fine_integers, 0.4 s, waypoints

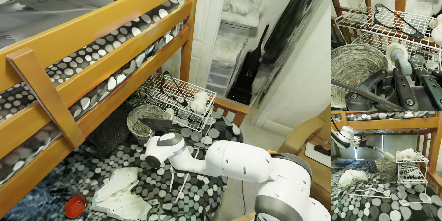R 625 248 430, 84 -39 -37, -41 -91 3, 19. Camera 21 418 1213, 65 -19 -74, -28 -96 0
62452,24800,43001,23586,-4754,15832,1921

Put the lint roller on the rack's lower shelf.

63514,14451,31146,20335,-5762,16715,12
